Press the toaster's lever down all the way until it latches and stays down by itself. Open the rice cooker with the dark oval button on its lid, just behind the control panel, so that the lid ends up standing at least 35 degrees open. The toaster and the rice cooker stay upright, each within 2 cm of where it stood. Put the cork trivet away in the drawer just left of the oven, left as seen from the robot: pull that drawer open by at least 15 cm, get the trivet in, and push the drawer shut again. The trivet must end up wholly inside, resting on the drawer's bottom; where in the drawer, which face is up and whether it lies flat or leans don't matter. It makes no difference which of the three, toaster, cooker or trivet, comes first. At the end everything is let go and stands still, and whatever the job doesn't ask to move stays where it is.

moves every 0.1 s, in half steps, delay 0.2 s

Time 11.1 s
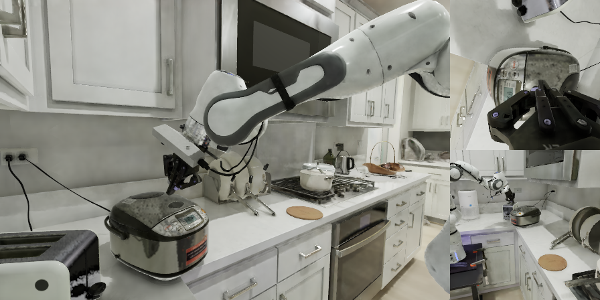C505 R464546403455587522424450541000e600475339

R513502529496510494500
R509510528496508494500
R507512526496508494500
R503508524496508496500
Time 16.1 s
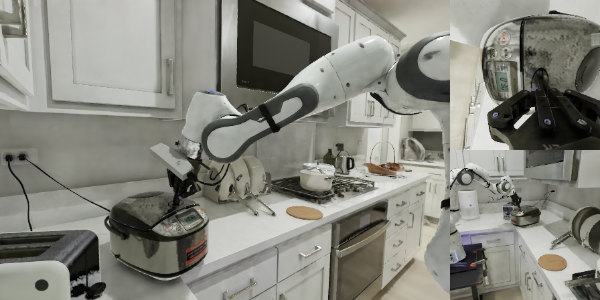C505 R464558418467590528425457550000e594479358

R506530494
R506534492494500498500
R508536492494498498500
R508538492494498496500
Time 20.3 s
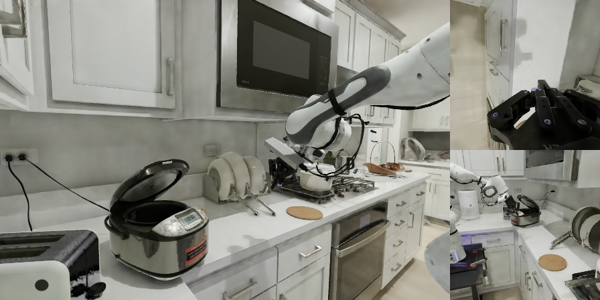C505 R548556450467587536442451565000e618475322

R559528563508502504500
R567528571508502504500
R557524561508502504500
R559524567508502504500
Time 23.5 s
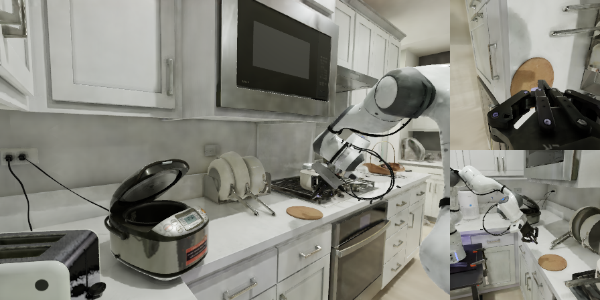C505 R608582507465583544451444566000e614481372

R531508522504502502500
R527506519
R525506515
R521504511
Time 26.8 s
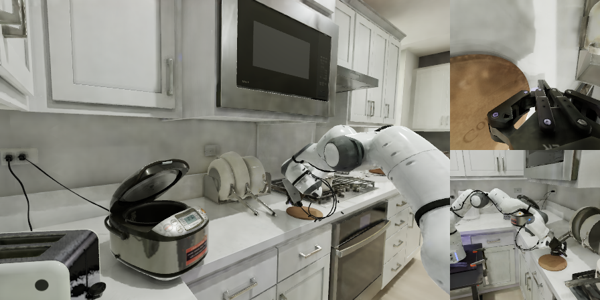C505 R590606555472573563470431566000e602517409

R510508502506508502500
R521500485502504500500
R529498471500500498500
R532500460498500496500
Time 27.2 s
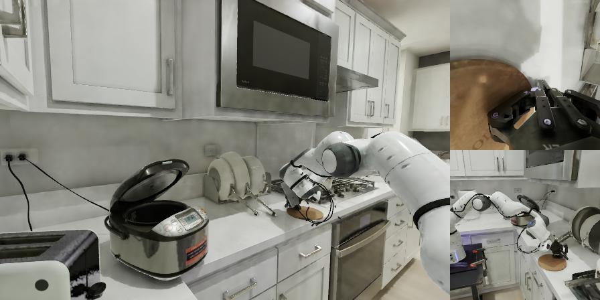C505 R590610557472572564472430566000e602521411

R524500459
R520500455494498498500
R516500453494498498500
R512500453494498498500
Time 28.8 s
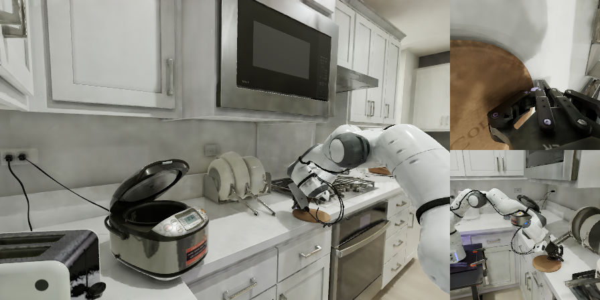C505 R598610550473574562469432567000e606514408

R501500488
R500498496
R502498502
R502498504
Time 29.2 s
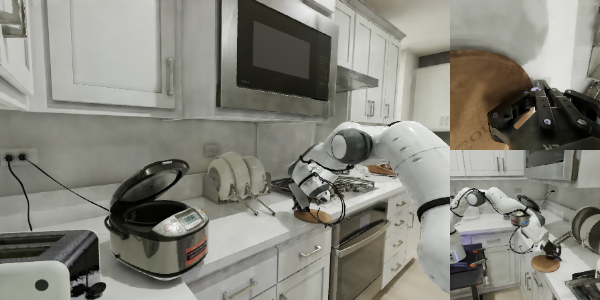C505 R598610547472574561469433567000e607512407

R502500506
R502500506
R502500506
R500500506
R500500506
R500500506
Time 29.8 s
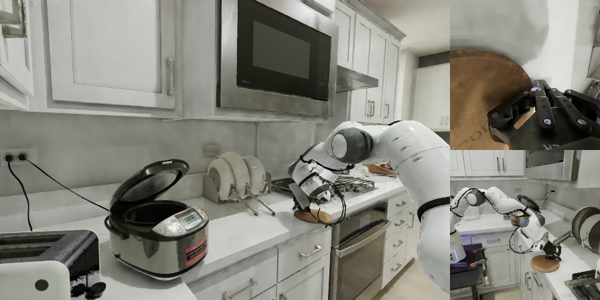C505 R598610546472575560468433568000e607512406

R500500506
R500500506
R500500506
R500498506
R500500506
R500500504
R500502504
R500504502
R500504502
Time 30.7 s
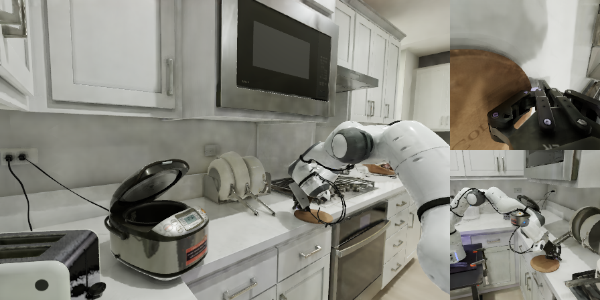C505 R598609547472574561468433567000e607512406

R496466506500500500533
R492428510500500500533
R507424482500496500530
R523432449498492500521
R538450420496490500512
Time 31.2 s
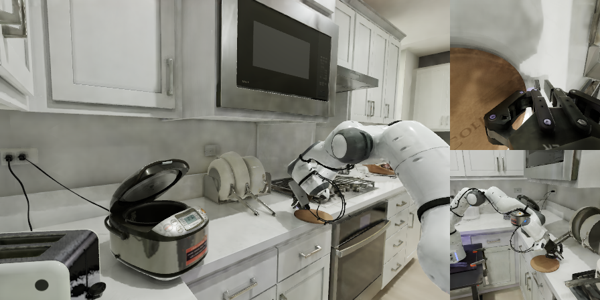C505 R597606548472574561468433567017e607511406

R549472394494488498500
R554484383494488500500
R548490374494486500500
R531492395496488502500
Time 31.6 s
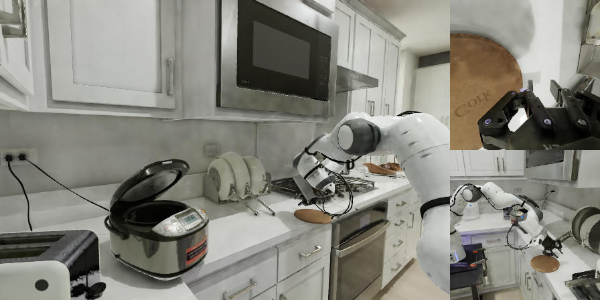C505 R603599543471574560466433566033e609504401

R527490395498488502500
R527490393498488502500
R534492384498486502500
R527490401498490502500
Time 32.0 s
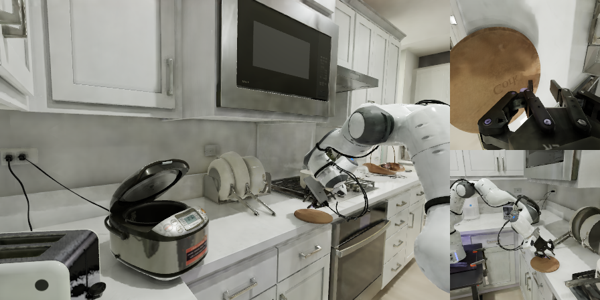C505 R610599532469576557463435566033e614497396

R531488399498490502500
R531486395498488502500
R536488388498488502500
R527488405500490502500
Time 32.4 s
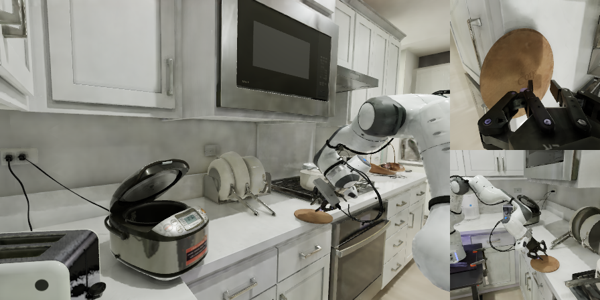C505 R616600522466577554460436565033e617492390

R529488401500490502500
R531490399500490502500
R538492390500488502500
R531490407500490502500
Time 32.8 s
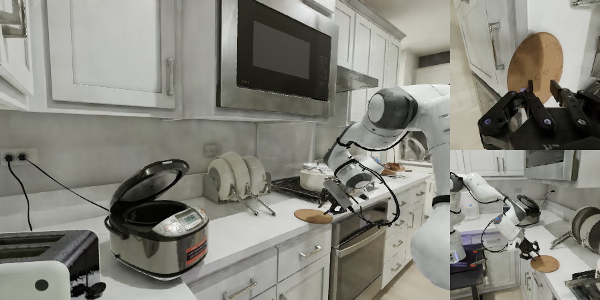C505 R622600512464578552457437564033e620488384

R526508411502488506500
R520528415503486510500
R520544417503486512500
R509562442505486514500
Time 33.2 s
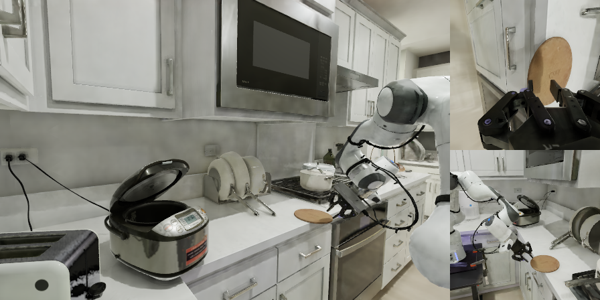C505 R627600503461578549454437563033e622485379

R496574470505488516500
R482586495507490516500
R482570505505492512500
R481572519507494512500
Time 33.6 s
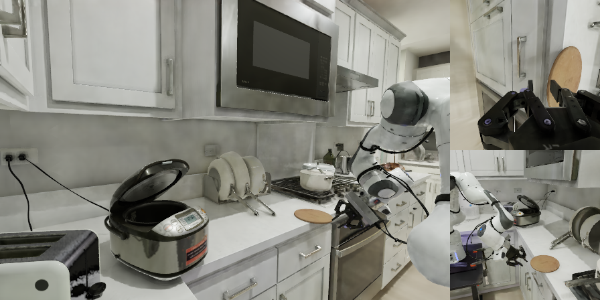C505 R629610494452574547455433559033e625486381

R481572529509494514500
R478580535509492516500
R487564527509494512500
R484570531509494512500
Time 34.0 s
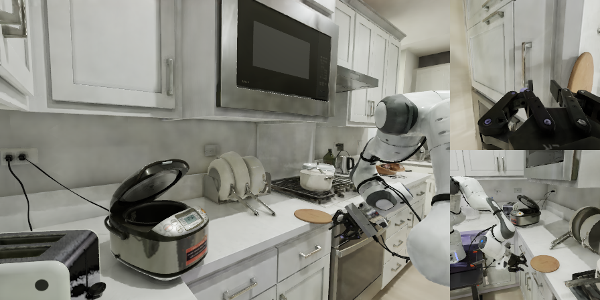C505 R625621495445570545458429557033e627492389

R480572535509496512500
R476576537509496512500
R470578541507496510500
R466574540508498508500
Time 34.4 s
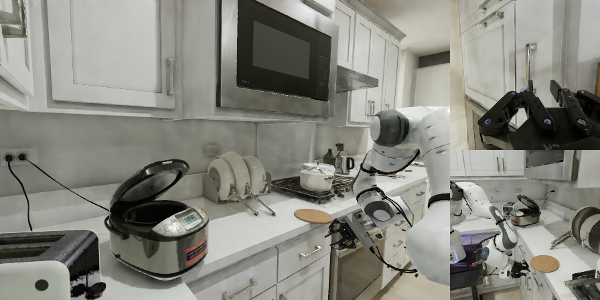C505 R622632498439565544460426554033e630501397

R470558539508500504500
R472546537506500502500
R476536531506502500500
R481528529506502498500
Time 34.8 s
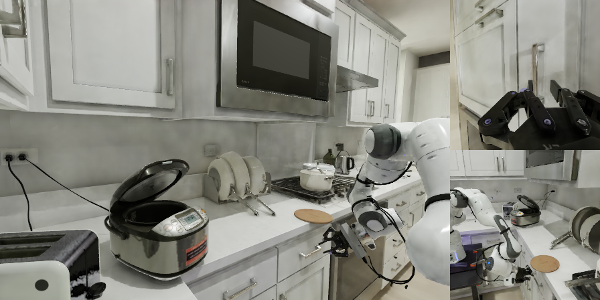C505 R617643502435562544463424553033e631510404

R485524523506502498500
R489520517504502496500
R491518516504502496500
R491516514504504494500
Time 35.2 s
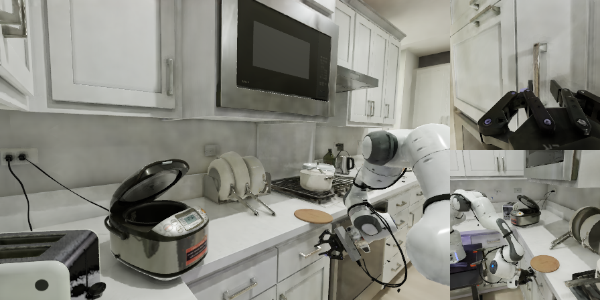C505 R614647505433560544464422552033e631515407

R491516514504504494500
R489516513502504494500
R491518514502504494500
R495516512502504494500
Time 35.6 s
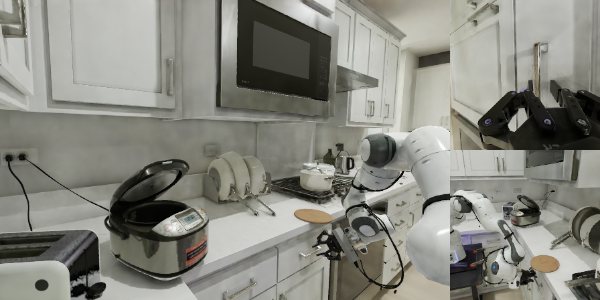C505 R612648507433560544464422551033e631517408

R500514510502504492500
R504512508502504492500
R504508506502504492500
R504508504502504492500
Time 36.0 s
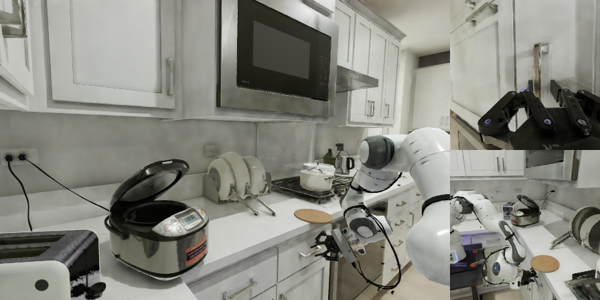C505 R610649508433559544464422551033e630518409

R504508504502504492500
R502506502502502494500
R500504498
R502502496
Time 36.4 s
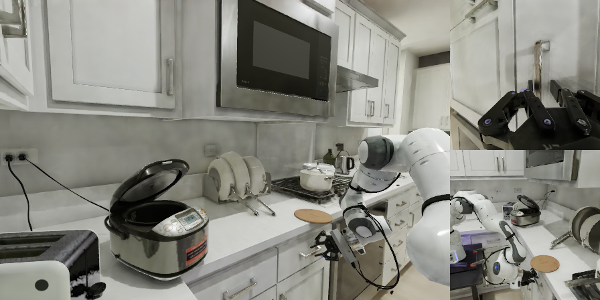C505 R611650509434560545464422551033e630518409

R504500496
R504500496
R504500496
R502500496
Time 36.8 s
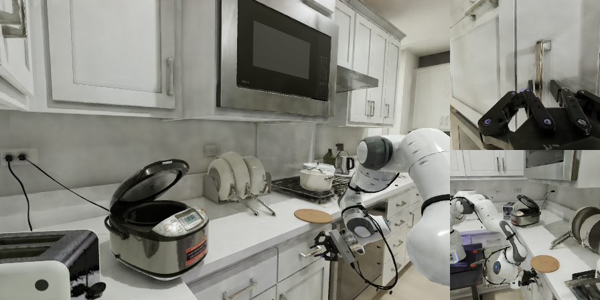C505 R611650509435561546463422550033e629518409

R500498496
R498498496
R496498496
R496498496
R498496498
R498496498
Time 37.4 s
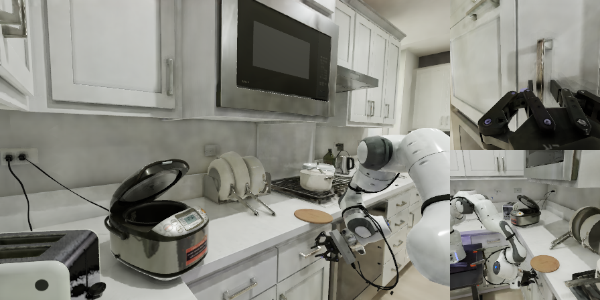C505 R611651509435561546463422551033e629518409

R500496500
R500496500
R500496500
R498496500
R498496500
R498496500
R498496500
R498496500500500502467
R500496500500500502467
R500496500500500500470
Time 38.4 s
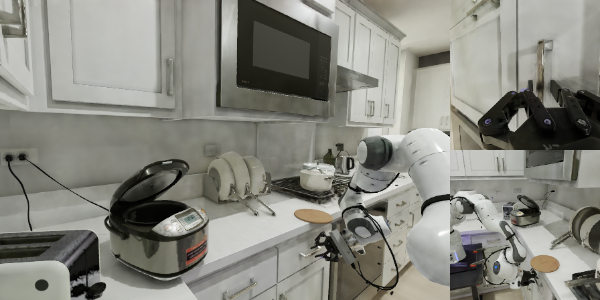C505 R611651508435561546462422551032e629518409

R502498500500502500480
R498494504500500500487
R498494504500500500487
R498494504500500500487
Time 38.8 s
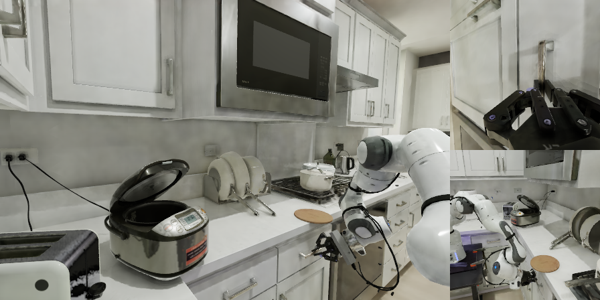C505 R611651508435561546463422551014e630518409

R498494504
R498494504
R498494504
R498494504
R498494504
R498494504
R515494481
R530494459
R547494434
R562494413
R575494396
R569494405
R571494403
R569494403
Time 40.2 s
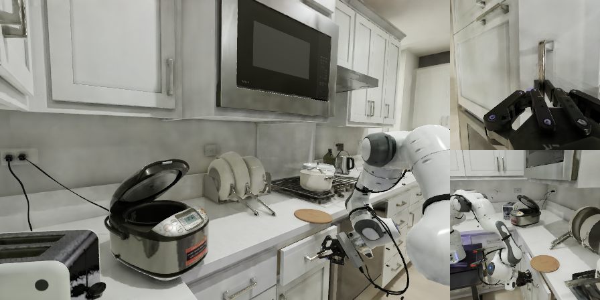C505 R616651500435561545463423552014e632515407

R571494401
R562494417
R564494413
R567494411
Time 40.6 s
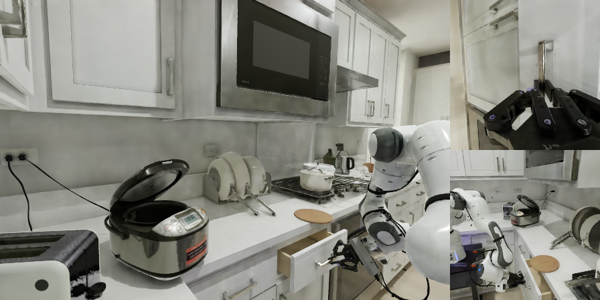C505 R624651489435561545463423552014e635511404

R571492405
R562492417
R564492413
R567492409
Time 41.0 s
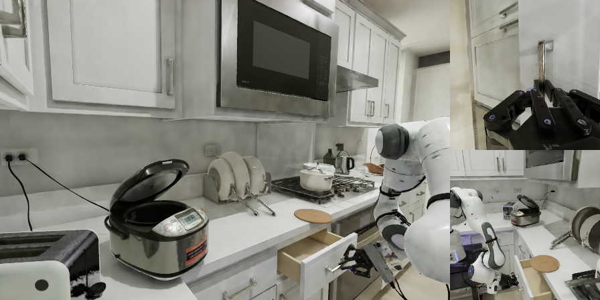C505 R631651480435561545463423552014e638508401

R571492405
R562492417
R564492415
R566492413
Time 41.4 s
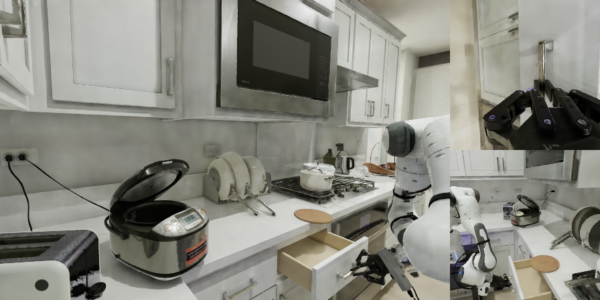C505 R638651469435561545463423552014e642506398

R569492409
R560492421
R558492425
R551492432
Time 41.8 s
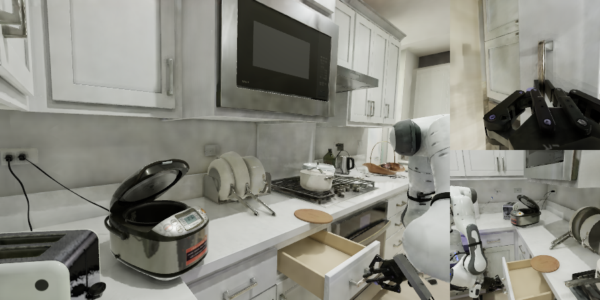C505 R644651461435562545463423552014e645505395

R545492442
R541492448
R536492456
R532492460
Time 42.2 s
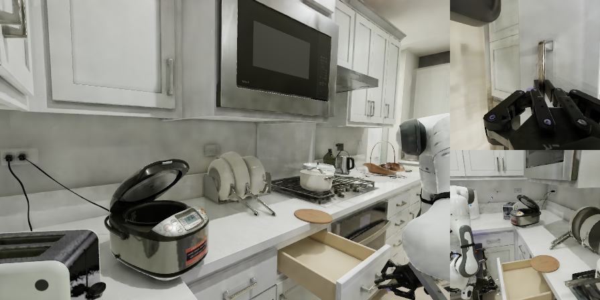C505 R651651452435562545463423552014e648504393

R530492463
R530492465
R530492465
R530492463
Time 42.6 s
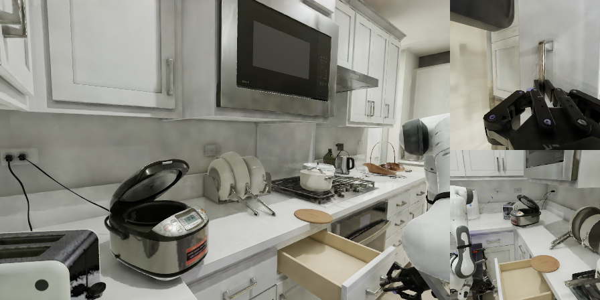C505 R653651448435562545463423552014e649504392

R528492467
R525492471
R521492475
R519492479
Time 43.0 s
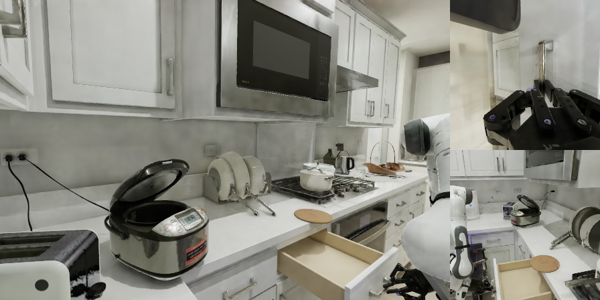C505 R655651446435562545463423552014e650504391

R517492483
R513492489
R506492496
R502492504
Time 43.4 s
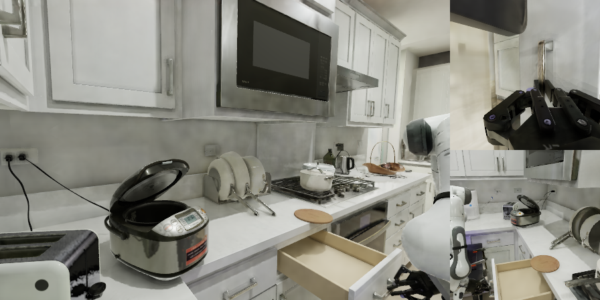C505 R657651443435562545463423552014e651503390

R498492510
R495492512
R495492512
R495492512504500500537
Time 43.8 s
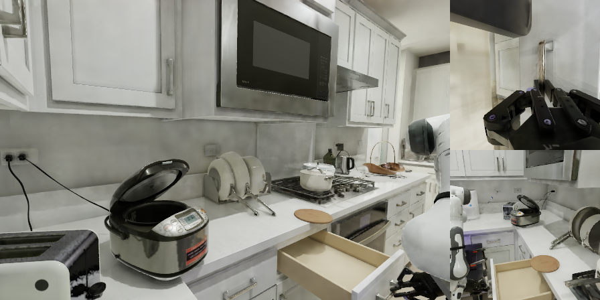C505 R658651442435561545463423552014e652503390

R495492512502500500537
R495492512502500500535
R498500508498504502526
R496508502494504504517
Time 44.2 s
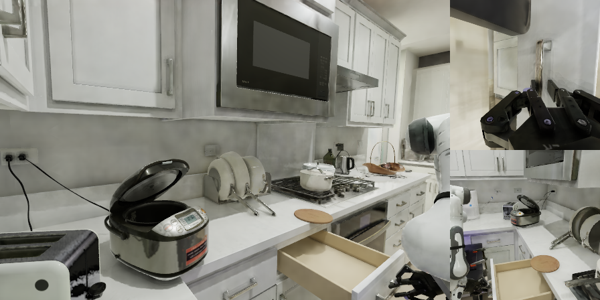C505 R658650443435561546461422549028e651503389

R494518496492506504508
R490526492490504503500
R489534489490504503500
R489534489490504503500
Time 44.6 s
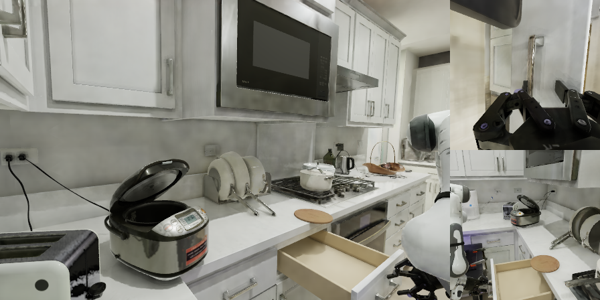C505 R659646445435560547461421547050e651501388

R490532492492504502500
R496530496494502500500
R500522498
R504516500
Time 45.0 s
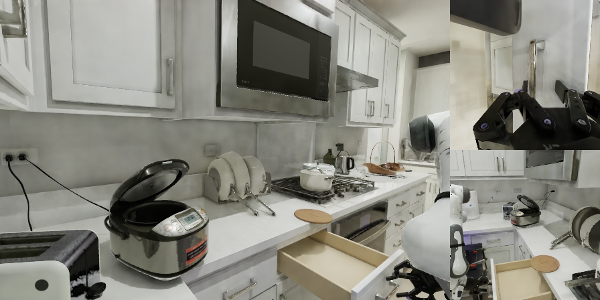C505 R657648443435559547464421549050e651501388

R527496487
R545480472496500496500
R554436471504504500500
R554396471512506503500
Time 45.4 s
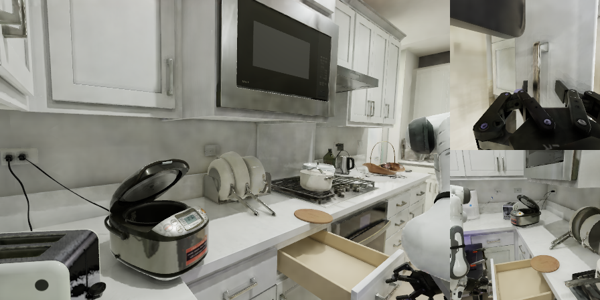C505 R657649443435560546464422551050e651502389

R541352484522508507500
R524326491528510509500
R499322514531512514500
R476326531535514514500
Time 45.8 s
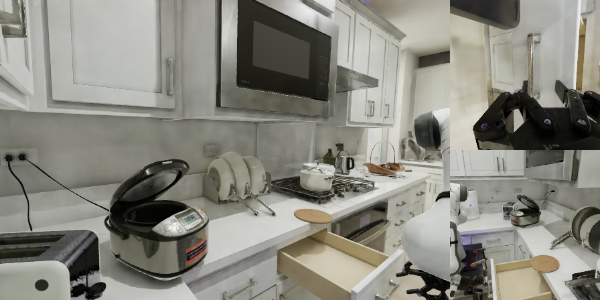C505 R665639442437558552466419548050e651497384

R460360548533514514500
R449394558529514513500
R445420561527512513500
R456448544520506509500
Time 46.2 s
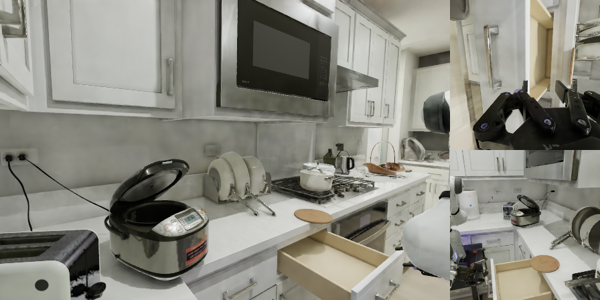C505 R665618449438545565474411537050e647488374

R458458546520504507500
R457460554520506507500
R455458566522506507500
R462466548518504505500
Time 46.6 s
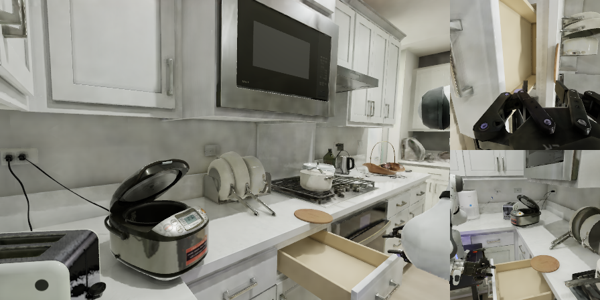C505 R658611458440536571480407531050e644487373

R459474550516502503500
R461478556516504503500
R459482568518504503500
R467490554514502503500
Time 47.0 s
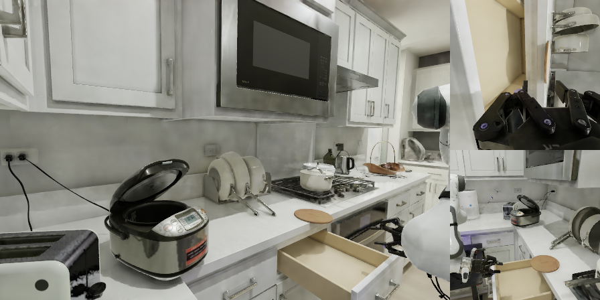C505 R652607468441529575484405525050e642487375

R467496560512500501500
R469500569512500501500
R466500580512502501500
R475504563510500499500
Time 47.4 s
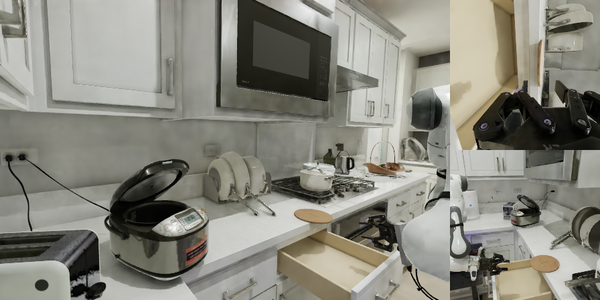C505 R645606476442524578488403521050e640488378

R473508567508500498500
R472510571508500498500
R468510581508502496500
R460514586506502496500
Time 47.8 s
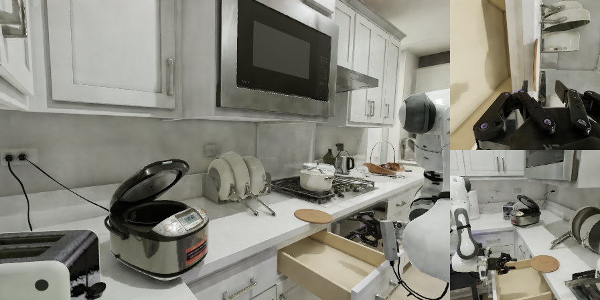C505 R639605485442520579490402517050e639490382

R456518588504500494500
R462518576504500494500
R471518569502500494500
R481518559502500494500
